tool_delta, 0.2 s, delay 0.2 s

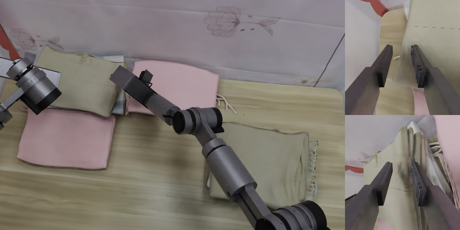R -140 858 534, -52 52 67, 60 79 -15, 22. L -394 859 540, -32 83 46, 92 39 -6, 22. Camera 964, 0 90 44, 100 0 0

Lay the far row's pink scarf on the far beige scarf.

R532502452493497494499 L519522459496500497499
